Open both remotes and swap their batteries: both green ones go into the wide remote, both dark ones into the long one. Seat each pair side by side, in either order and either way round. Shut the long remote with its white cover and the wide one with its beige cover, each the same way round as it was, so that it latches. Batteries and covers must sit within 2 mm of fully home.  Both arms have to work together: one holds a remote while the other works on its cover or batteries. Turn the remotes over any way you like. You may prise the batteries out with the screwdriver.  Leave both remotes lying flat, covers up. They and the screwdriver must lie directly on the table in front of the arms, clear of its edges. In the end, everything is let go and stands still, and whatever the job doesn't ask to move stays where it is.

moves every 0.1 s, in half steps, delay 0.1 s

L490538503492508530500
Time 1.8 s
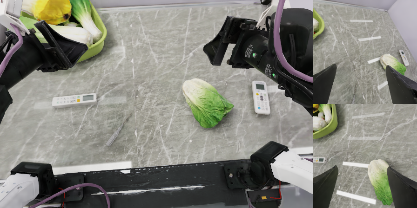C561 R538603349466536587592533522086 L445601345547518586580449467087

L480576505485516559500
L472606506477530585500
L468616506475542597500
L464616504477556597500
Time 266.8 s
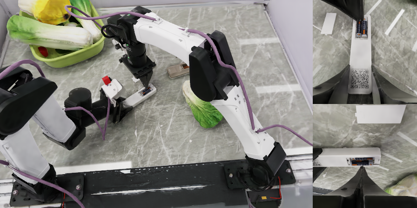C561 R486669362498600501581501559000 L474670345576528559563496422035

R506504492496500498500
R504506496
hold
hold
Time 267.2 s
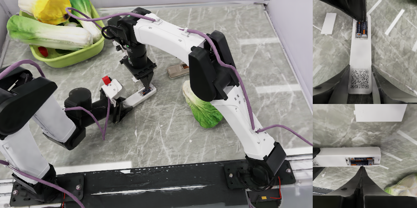C561 R487670362499600499581501559000 L474670345576528559563496422035

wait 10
R502504494498498498500
R507508490496498496500
R507512490496498496500
R506518494496500494500
R504520496496500496500
R500524498496498496500
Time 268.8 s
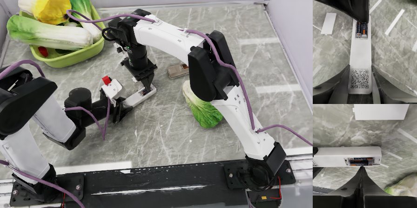C561 R488671361501600498581501559000 L474670345576528559563496422035

R502538498494498494500
R504552498494498492500
R504560498495500490500
R504564498495498490500
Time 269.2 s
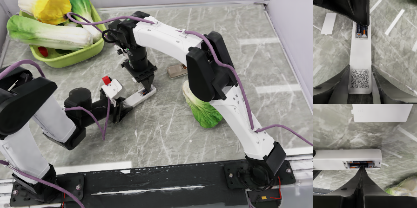C561 R488673360503600496581500559000 L474670345576528559563496422035

R504558498496498492500
R506554498496498492500
R504524498498498496500
R502492500502500500500
R500464500506500504500
R498434502509500511500
R496436504509498511500
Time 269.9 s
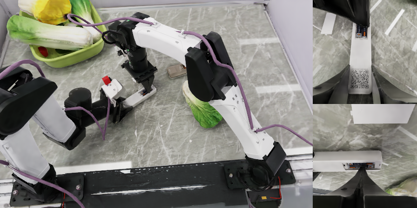C561 R488673360503600496581500559000 L474670345576528559563496422035

R494440506509498511500
R496454504508498506500
R498470502504500504500
R498474502
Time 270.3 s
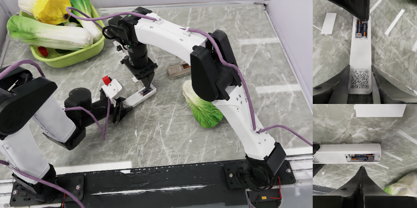C561 R488669361500600499581501559000 L474670345576528559563496422035

R498474502
R498474504
R496476504506500504500
R494478506506500504500
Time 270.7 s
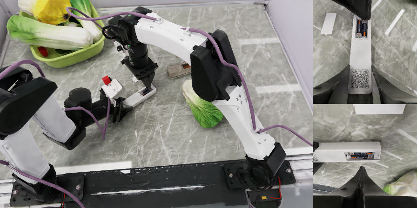C561 R488667360500600499581501559000 L474670345576528559563496422035

R496486504
R498496504
R500506500
R500508500
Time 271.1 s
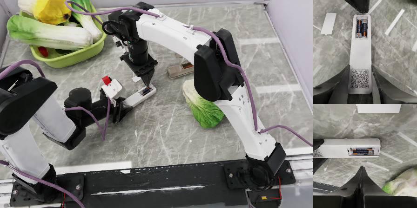C561 R487664361497600501581502559000 L474670345576528559563496422035

R500508500
R500508500
R500508500
R500508500
R502508500
R500508500
R500508500
R500508500
R500508500
R500508500
R500506498
R500506498
R497508516498544502540
R494510536498588504540
R493512556496626506538
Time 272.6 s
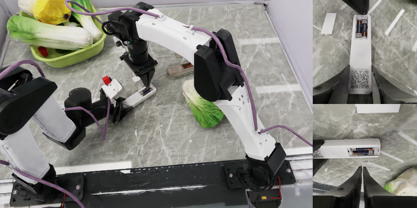C561 R487664361497600502584501554022 L474670345576528559563496422035

R494514566496650506507
R500512568494660506500
R499510562492664508500
R493510560492664508500
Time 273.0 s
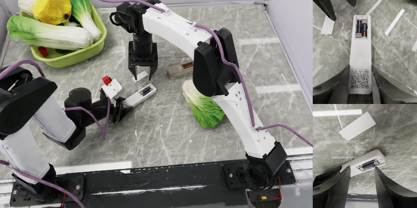C561 R488666369496600504600505492044 L474670345576528559563496422035

R493510562493666510500
R491524552494630506500
R494538538492592502500
R503556524490554495500
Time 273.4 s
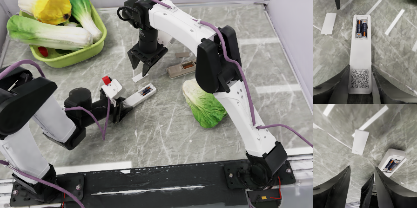C561 R487667373496600504573506432044 L474670345576528559563496422035

R505568516490532493500
R507548514494518496500
R507524514498512500500
R507506512500508500500
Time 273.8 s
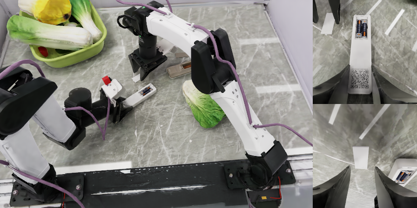C561 R487675373499600501561501421044 L474670345576528559563496422035

R507502510500508500500
R509502511500506500500
R509502511
R510502509
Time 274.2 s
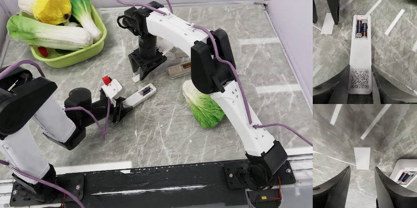C561 R486675374498600501560502420044 L474670345576528559563496422035

R508502506
R504502502
hold
R500502496
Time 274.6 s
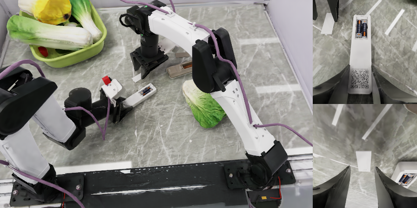C561 R487675375498600501558502419044 L474670345576528559563496422035

R500502496
R500502496
R500502496
R500502496
L498504498
hold
R502506498498500498492
R502512498496500498492
R502514498496500498494 L500504498
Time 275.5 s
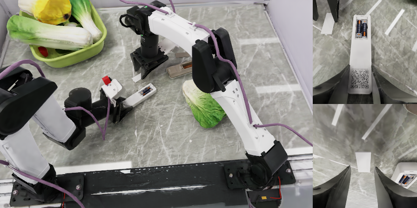C561 R488676375498600501558502419040 L474670345576528559563496422035

R502520496
R500524496496500496500
R500522496
R500520498
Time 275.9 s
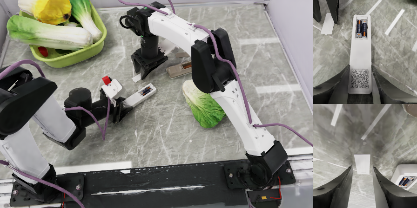C561 R488677375499600500558501419036 L474670345576528559563496422035

R500516500
R500512500
R500510500 L498504498
R500510502
R500510502
R500510500
R500508500
R500508502
R500508502498500500480
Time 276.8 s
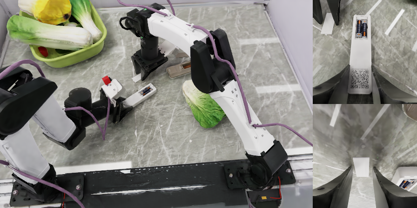C561 R488678375500600499558500419036 L474670345576528559563496422035

R500508500498500498480
R502508500498500498485
R502508500498500498495
R502508500500500500495
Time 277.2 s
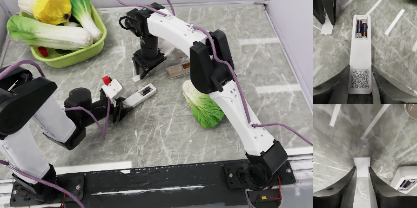C561 R488678375500600499558499419022 L474670345576528559563496422035

R502508498500500500495
R500488502504500502505
R500468502506500504500
R498450504510500507500
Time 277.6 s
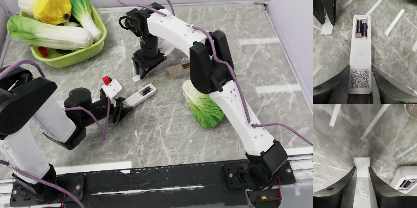C561 R488678375500600499558499419022 L474670345576528559563496422035

R496430508511500511500
R496412508515500513500
R491394510519500515500
R505394480515498513500
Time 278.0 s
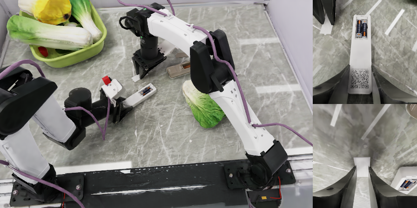C561 R488678375499600500558500418022 L474670345576528559563496422035

R517398455513496511500
R528416429508494508500
R522426427508494508500
R505436446509494511500
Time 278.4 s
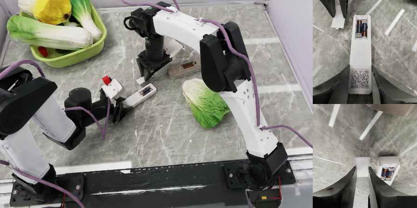C561 R493672367501600499558499419022 L474670345576528559563496422035

R503446454509494511500
R502452462509496511500
R506454462508496508500
R497456478508496508500
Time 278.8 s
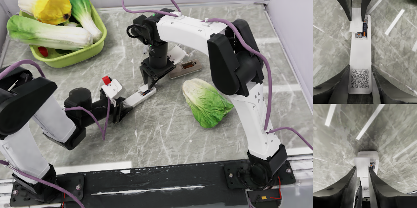C561 R496672359502600498560497420022 L474670345576528559563496422035

R491460489507496510500
R488462495507498510500
R492468496506498508500
R492472494504498506500
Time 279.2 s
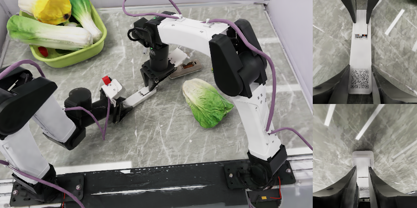C561 R496673358501600499560498420022 L474670345576528559563496422035

R492474494502498506500
R494478494
R494484494500498504500
R494488494
R494488494
R494488494
R494486494
R494486494
R494486494
R494486494
R494486494
R494488494
R494488494
R494488494
R496488496
